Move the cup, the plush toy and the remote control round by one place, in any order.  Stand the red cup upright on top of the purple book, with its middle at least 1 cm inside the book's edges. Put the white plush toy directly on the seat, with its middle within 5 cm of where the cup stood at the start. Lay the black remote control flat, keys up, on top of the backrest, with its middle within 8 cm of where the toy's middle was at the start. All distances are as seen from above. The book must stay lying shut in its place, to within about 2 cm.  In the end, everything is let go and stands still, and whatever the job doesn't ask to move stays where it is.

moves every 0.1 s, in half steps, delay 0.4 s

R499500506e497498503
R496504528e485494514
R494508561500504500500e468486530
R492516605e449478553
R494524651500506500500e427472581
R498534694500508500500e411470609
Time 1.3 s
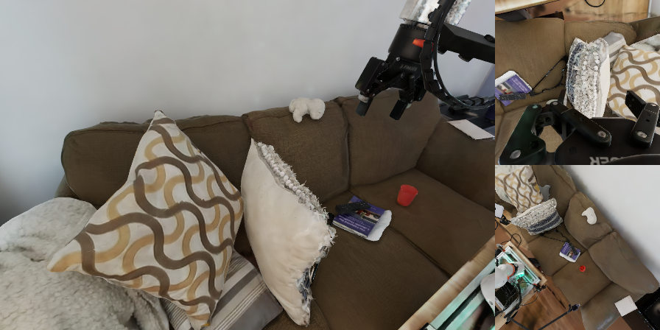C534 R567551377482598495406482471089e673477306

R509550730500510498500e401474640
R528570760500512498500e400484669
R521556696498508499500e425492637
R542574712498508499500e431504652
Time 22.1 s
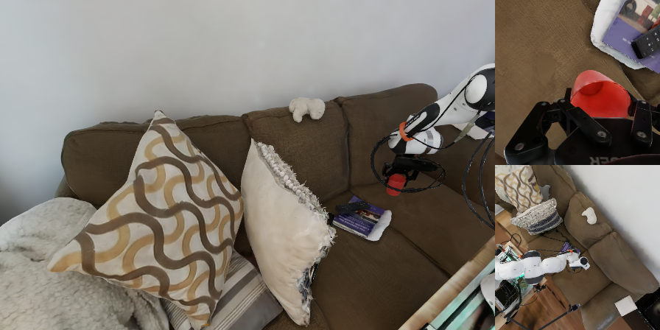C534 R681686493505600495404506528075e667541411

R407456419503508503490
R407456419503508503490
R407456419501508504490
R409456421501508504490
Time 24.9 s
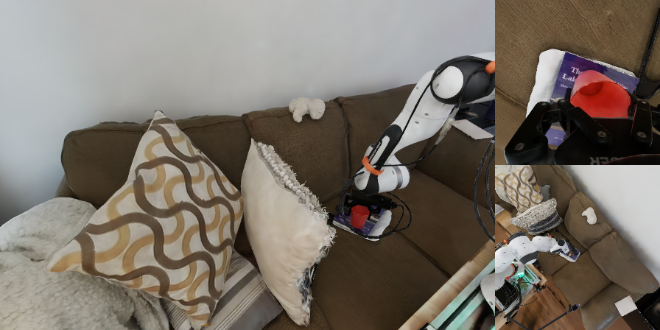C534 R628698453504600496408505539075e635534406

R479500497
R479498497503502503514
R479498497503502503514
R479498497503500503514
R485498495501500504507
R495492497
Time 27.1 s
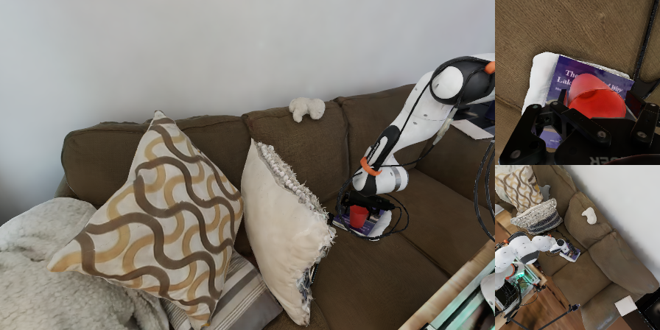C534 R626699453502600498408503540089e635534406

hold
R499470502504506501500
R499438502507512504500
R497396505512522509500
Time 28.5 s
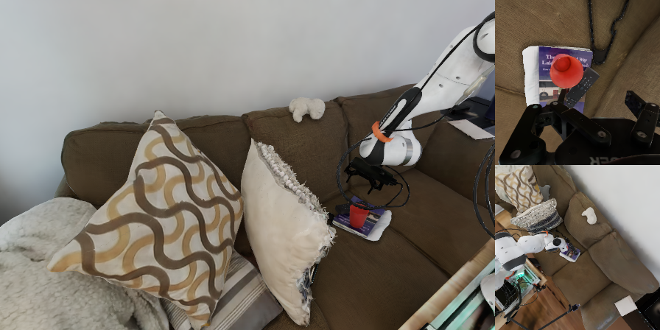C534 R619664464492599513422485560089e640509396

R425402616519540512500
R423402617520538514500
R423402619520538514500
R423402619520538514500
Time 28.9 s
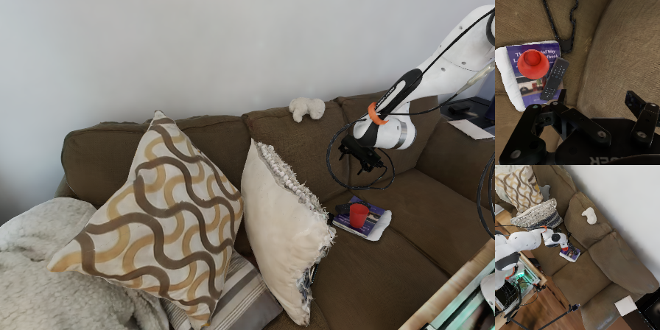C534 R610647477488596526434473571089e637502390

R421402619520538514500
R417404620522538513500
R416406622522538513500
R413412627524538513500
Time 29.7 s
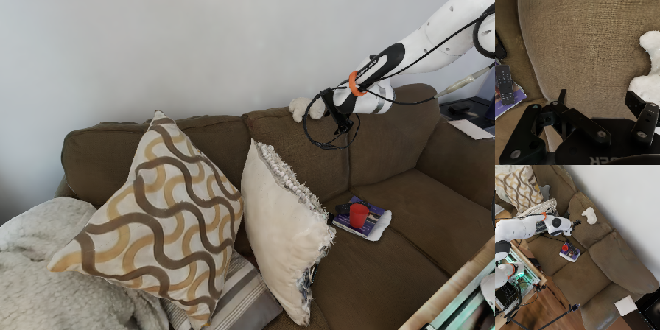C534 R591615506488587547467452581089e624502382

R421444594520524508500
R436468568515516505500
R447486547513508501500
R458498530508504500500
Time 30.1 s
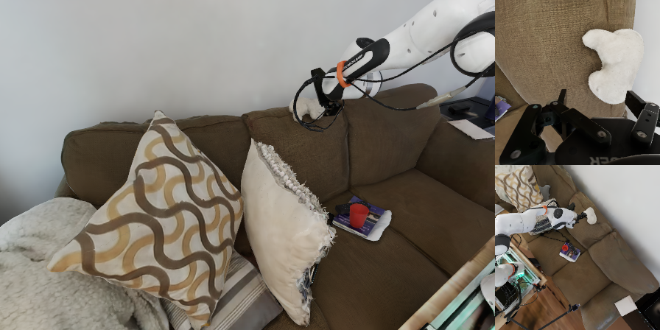C534 R582601521491582556485443581089e617507382

R464502521508502498500
R465500516506502499500
R464498515506502499500
R465500510
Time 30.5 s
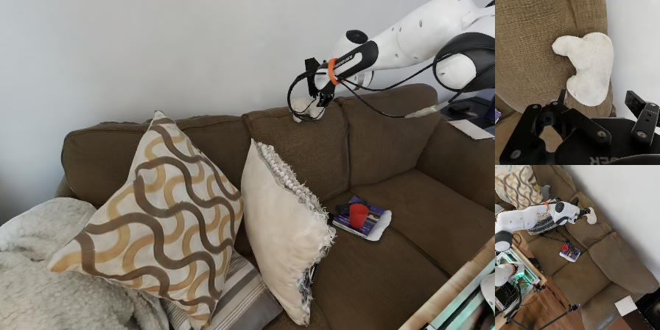C534 R578596529493579560492439579089e613513384

R473500508
R487500505
R499500504
R507498503
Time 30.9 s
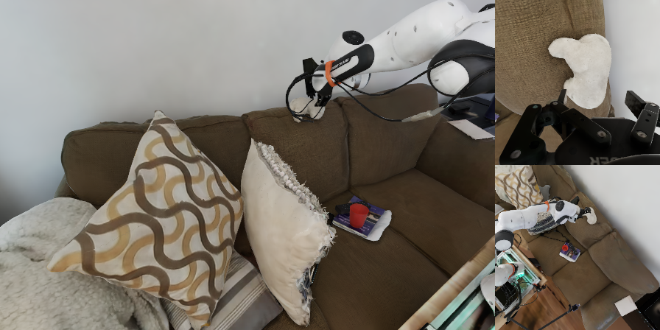C534 R576596530494579562493438578089e611515384

R508496500
R506496499
R503498495
R501500496
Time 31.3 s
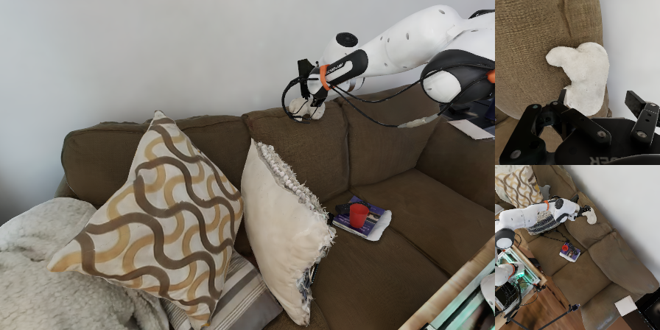C534 R573596531494577563493437577089e609518384

R501500496
R501500496
R501500496
R499498496
R499498496
R499498494
R499500494
R499500496
R501500496
R503500497
R503502497
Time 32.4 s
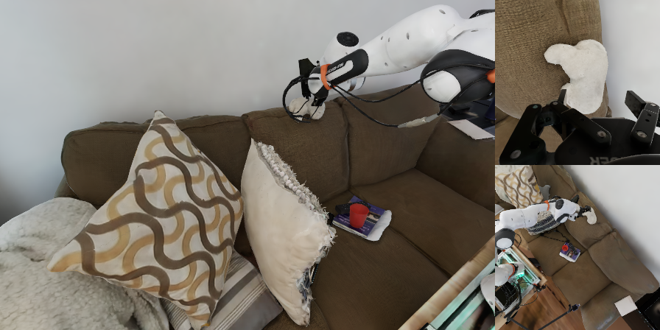C534 R574596532495577563493437577089e610518384

R503502497
hold
hold
hold
hold
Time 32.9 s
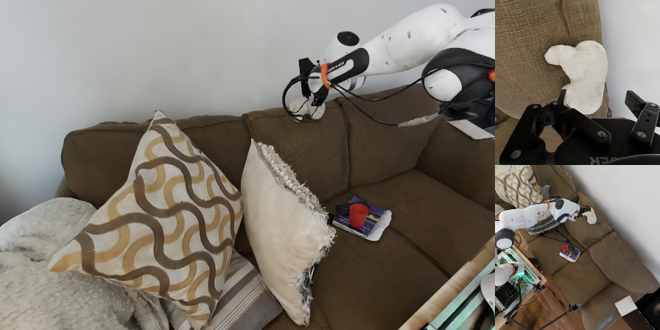C534 R573596531494578563494437577089e610518384

hold
hold
R497522513500498500500
R496542528
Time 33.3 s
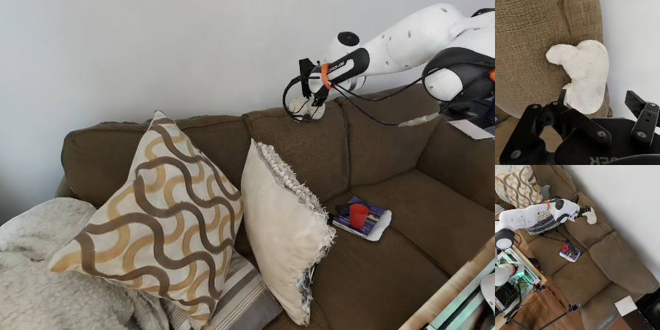C534 R574596531494578562493437578089e610517384

R496560544
R495566557
R491556558
R487552559
R484544553
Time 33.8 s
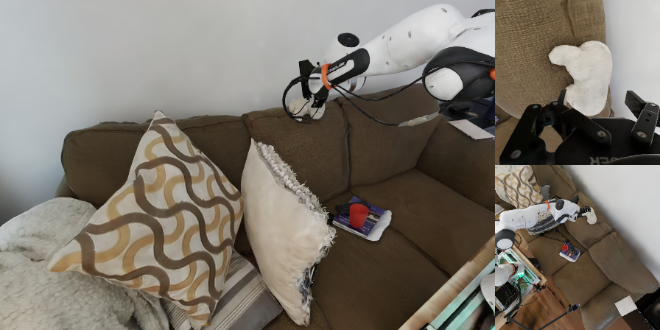C534 R574598531493579561493438578089e610518385

R483540549
R483532541
R484530537
R485528534
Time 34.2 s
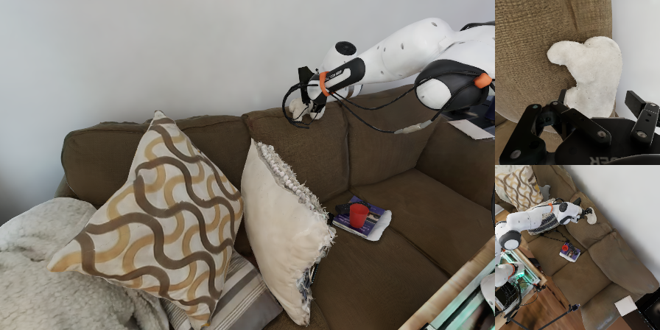C534 R575605535494579561492438578089e611525390

R485528532
R485530530
R485530530
R484532528
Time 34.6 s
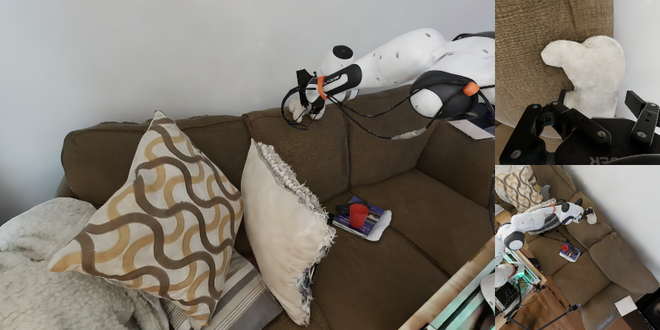C534 R574608539494579562491438578089e612530393

R485528524
R486524520
R486520518
R485518516
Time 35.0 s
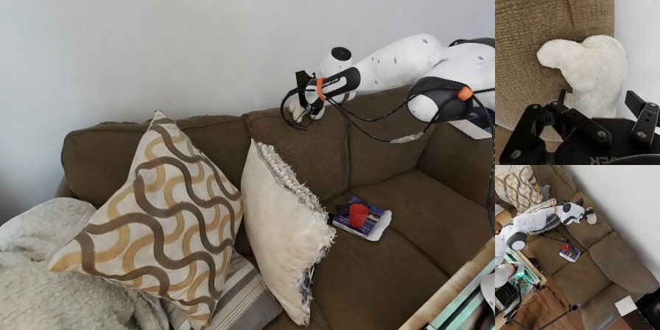C534 R574610541494579562490438578089e613533394

R487518513
R487518513
R486514511
R486506511
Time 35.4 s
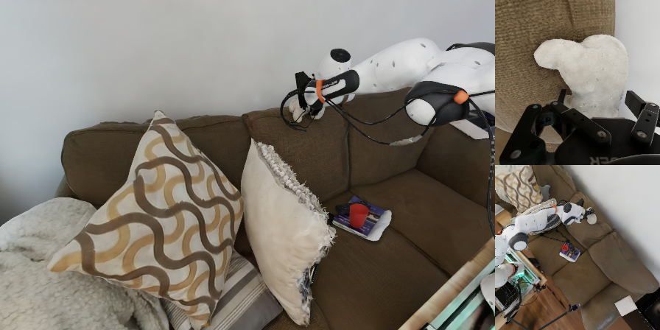C534 R574611542494578562490438578089e613536395

R486496509
R489492505
R492492502
R498490500
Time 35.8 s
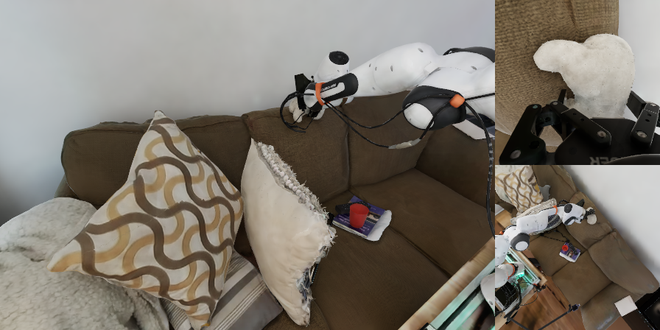C534 R574614543494579561492438578089e614538396

R504492499
R504494499
R503496497
R501498496
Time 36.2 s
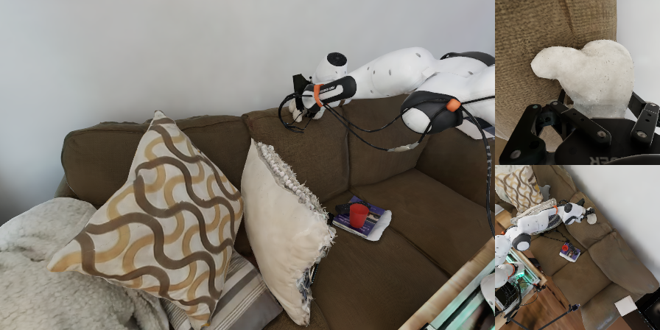C534 R572614544493578562492437578089e614541397

R501498496
R499498494
R501500496
R501500496
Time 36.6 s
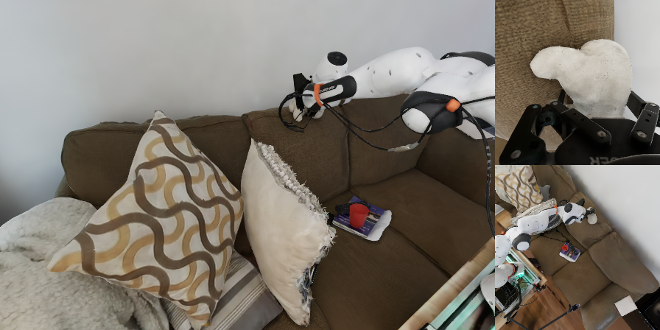C534 R572613544493578563492437577089e614541397

R503500495
R503500497
R503500497
R503500497
R503500497498500500460
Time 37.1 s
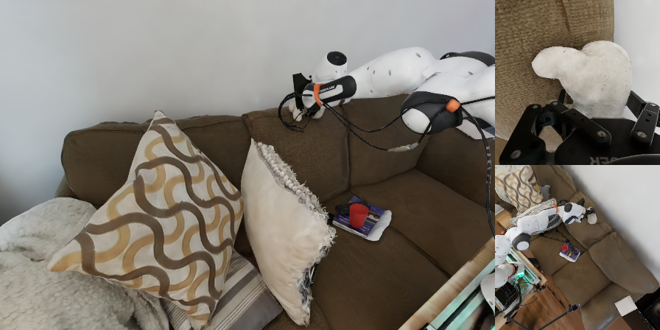C534 R572613544493578563492437577089e614540397

R501500496498500500460
R501498496498500500460
R501502496498500500460
R499502496498498500460
R500502498500498500460
hold
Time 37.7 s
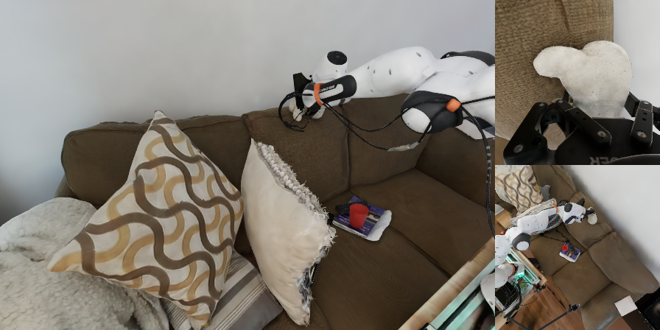C534 R572613544494578562492437577078e614540397

hold
hold
hold
hold
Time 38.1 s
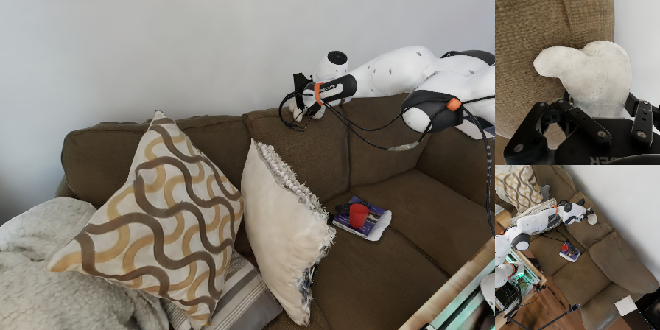C534 R573613544494578562493438578078e614540397

hold
hold
hold
hold
hold
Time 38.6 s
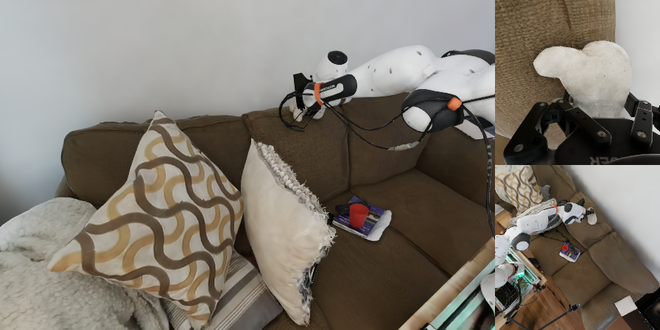C534 R573613544494578562492438578078e614539397

hold
R506478488
R512456473
R524436453
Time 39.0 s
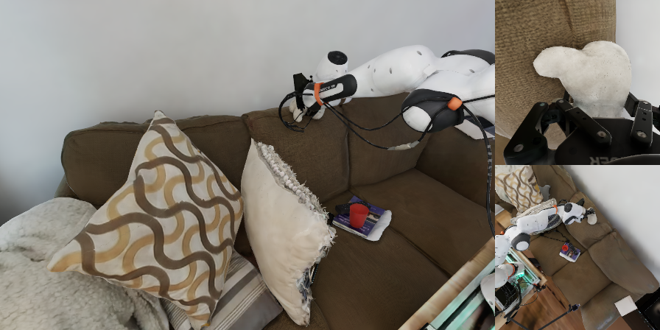C534 R572613544493578562492438578078e613539396

R532420437
R553432426496502501490
R574452421494504499490
R585472425492504500490
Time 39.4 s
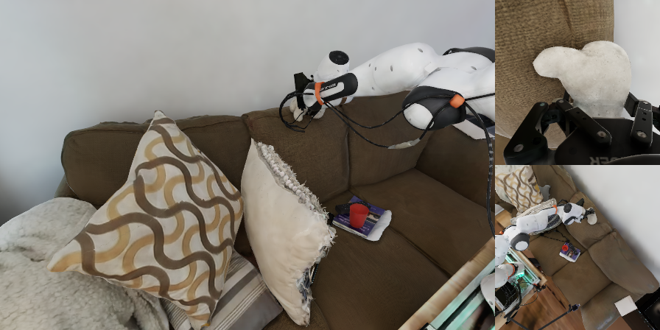C534 R573611543493577563491437577078e613536395

R594502435491504498490
R594522445493504497490
R590532456493504497490
R591538466493504497490
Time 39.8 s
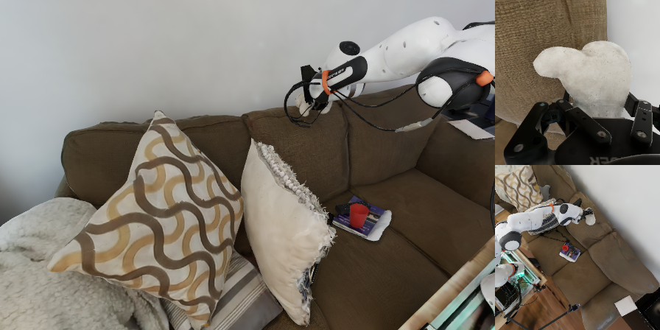C534 R578603536493578563491437577077e613522390

R591538475496504499490
R590536483496504499490
R593534484
R593534486496504499490
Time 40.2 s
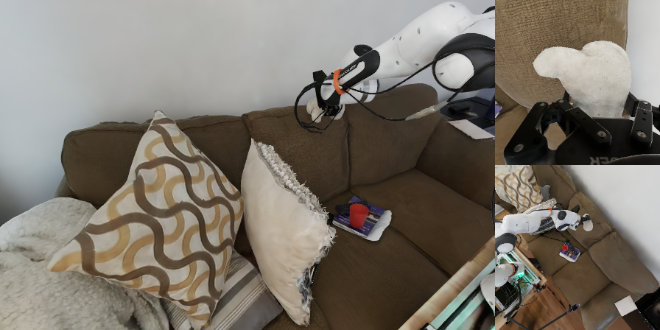C534 R590607527495580559491441580077e616514387

R591532487
R592532489496504499490
R592534489496504501490
R592534489496504499490
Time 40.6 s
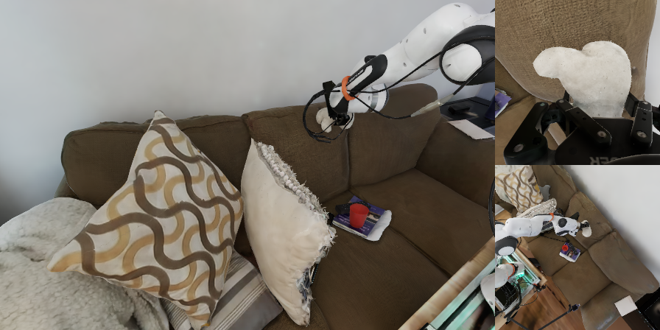C534 R602616523496582557490443582077e620512388

R596534490496506499490
R598536489496506499490
R596536490496506499490
R596538490496506499490
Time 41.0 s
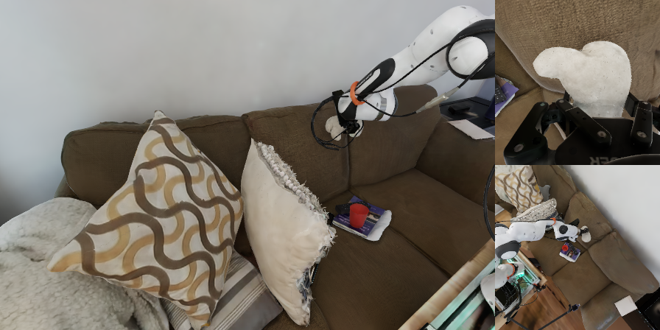C534 R613624519497584554489446584077e625511391

R599538491496506499490
R599540493496506499490
R599542493498506499490
R601546495498508499490
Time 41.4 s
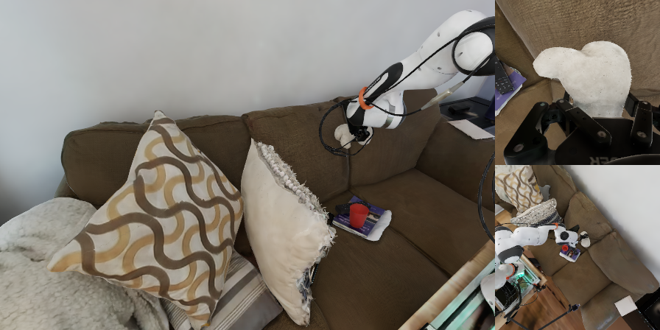C534 R624632516499586551489449585077e630512394

R601548495498508499490
R604554496497508497490
R606558496497506497490
R606560498497506497490
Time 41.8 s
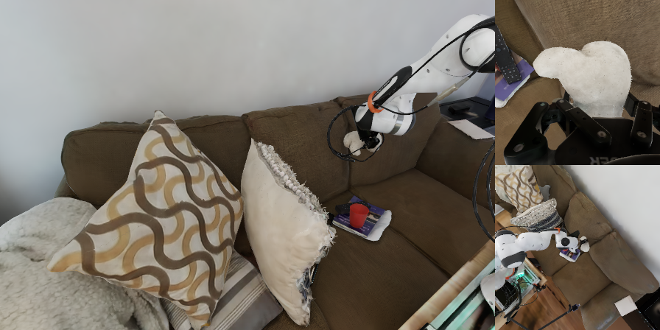C534 R635638512500588548489452587077e637512397

R606562498495506497490
R608562497495508497490
R606560498497506495490
R607562500497506495490
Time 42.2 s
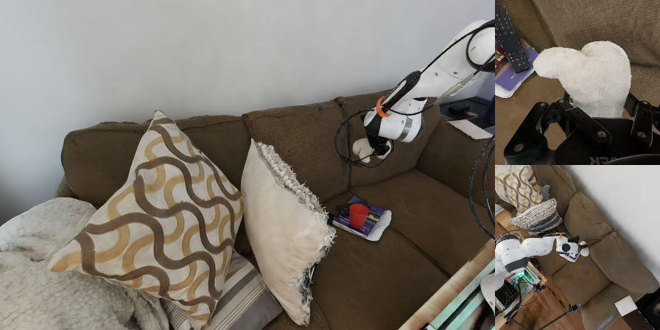C534 R647645509501589546489455588077e644513400

R606564498497506495490
R607564500497506497490
R609566501497506497490
R612566503497506497490
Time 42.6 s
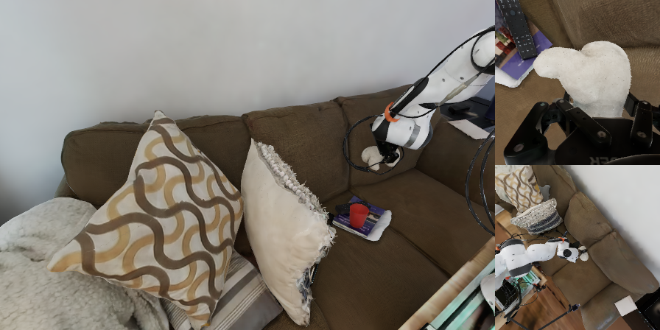C534 R658653505502590543490458590077e651517403

R612566505497506495490
R610568505497506495490
R608570505497506495490
R604576506497506497490
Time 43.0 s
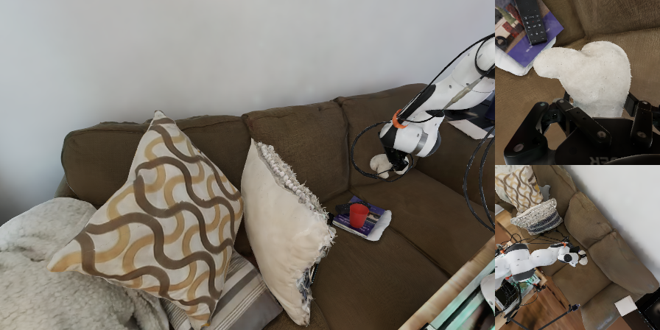C534 R669661501504592540490461591077e658520405

R602582507497506497490
R598590506497506497490
R594596507497506495490
R584604509499504496490
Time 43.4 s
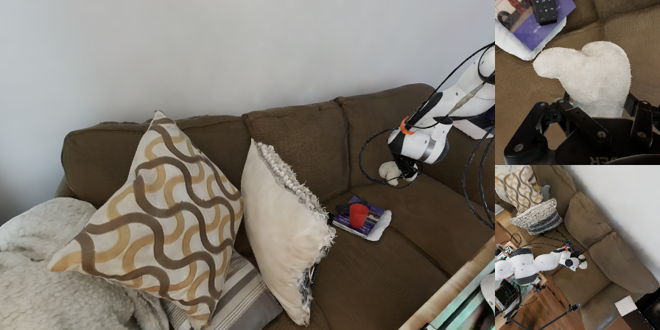C534 R681668498506593537490464593077e664525407

R576608511
R567608515
R561600516503504497490
R556588518503504497490
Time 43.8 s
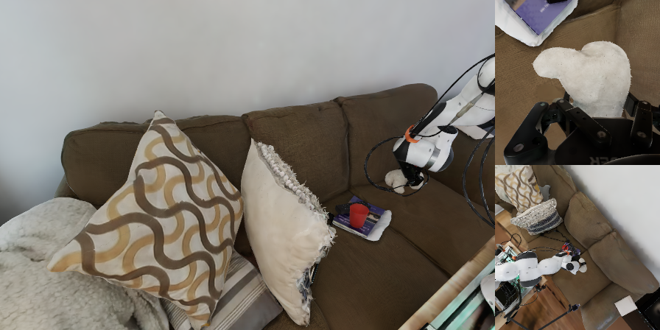C534 R690678496507594534491467594077e669533409

R548576520503504497490
R544564521503504497490
R541556519503504497490
R541550517503504497490
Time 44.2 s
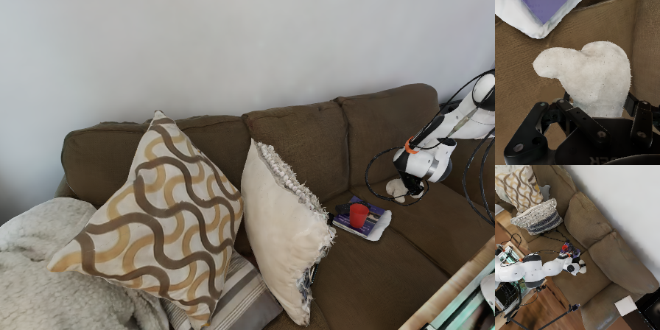C534 R694691494507594533490468594077e673543411

R542542515503504497490
R542540513
R542538511
R541540509
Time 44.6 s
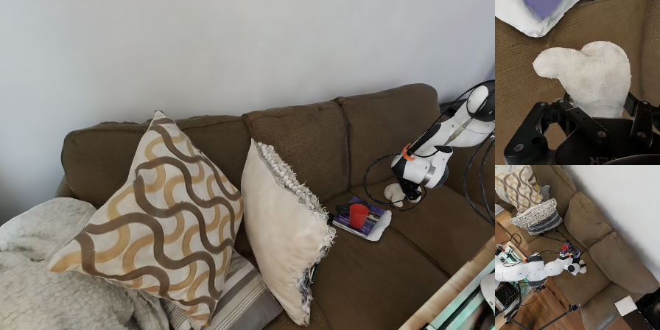C534 R695697495507594533491467594077e674551411

R539540509
R539534509
R539528509
R539524509
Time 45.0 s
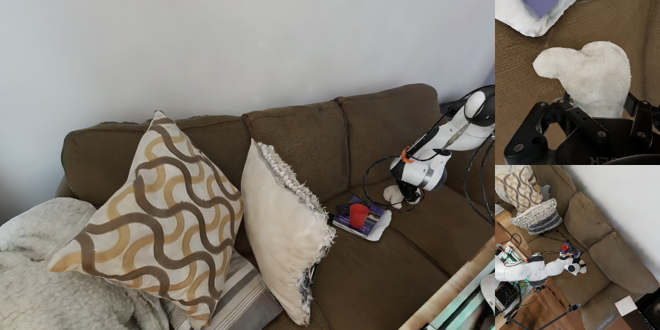C534 R695700496507594534491467594077e674554411

R539520507
R536518506501502496514
R526512506501502498512
R514504507501502498512
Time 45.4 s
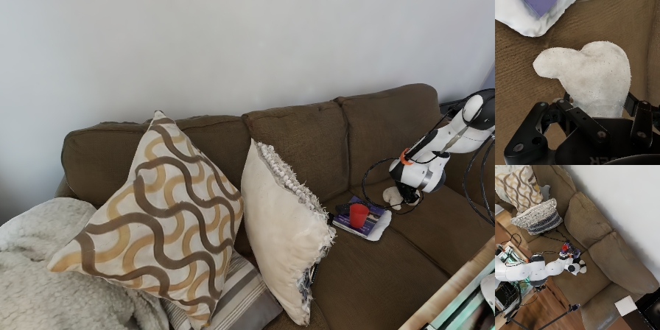C534 R696703496507594534491467594077e674557411

R504498507502502500505
R497496505
R496496501
R495498497
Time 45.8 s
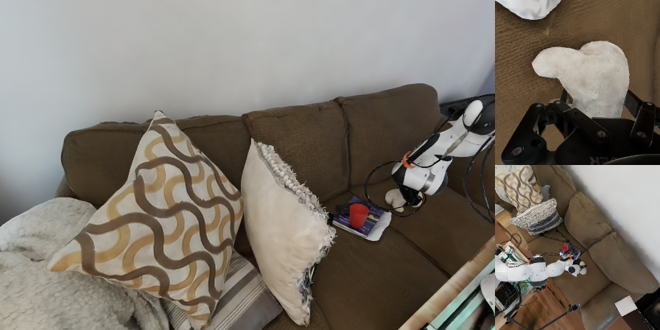C534 R700705496508594534491466594086e676560411

R495498497
R495498497
R497498497
R499498496
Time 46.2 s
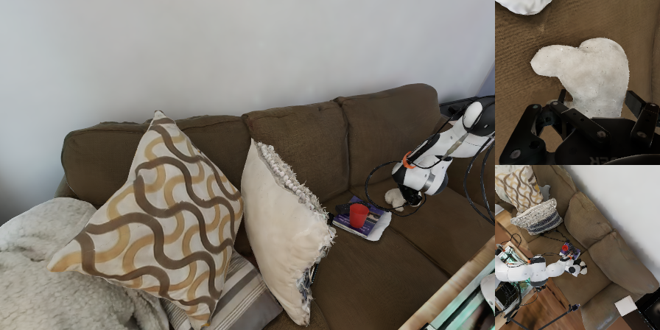C534 R701705497508593535492466593089e676561411

R501498496
R501498496
R501498496
R501498496
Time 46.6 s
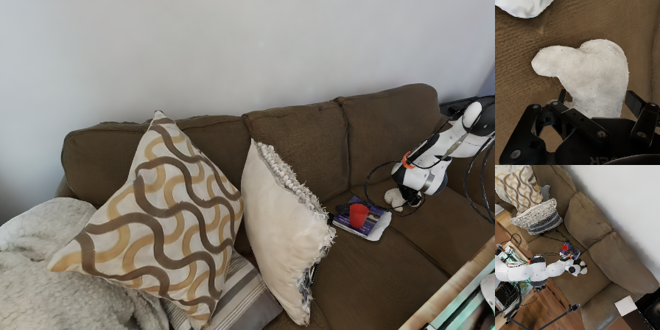C534 R700705497508593535492465593089e676561411

R501498496
R499498496
R499498496
hold
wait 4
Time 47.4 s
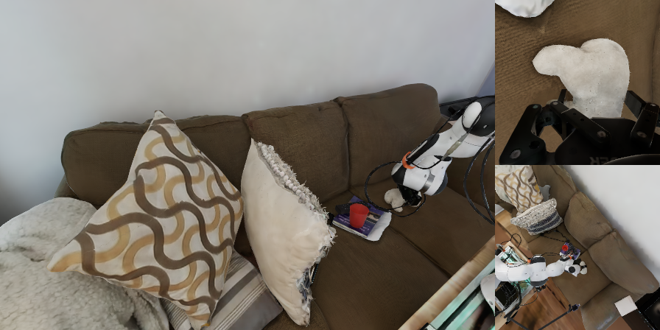C534 R700705497509593535492466594089e676561411

hold
hold
hold
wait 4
R498474490494498501500
